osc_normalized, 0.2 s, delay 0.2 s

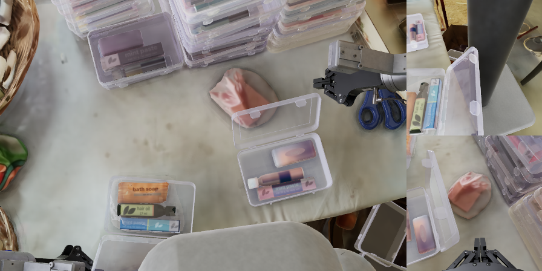R 364 -221 88, 20 63 -75, 96 -28 2, 0. L 101 220 68, -17 -65 -74, -97 24 1, 0. Camera 108 35 1142, 18 -3 -98, -17 -99 0

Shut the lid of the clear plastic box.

[-0.136, -0.008, 0.059, 0.001, 0.006, -0.002, 1.00, 0.119, -0.027, 0.079, 0.000, -0.009, 0.000, 1.00]
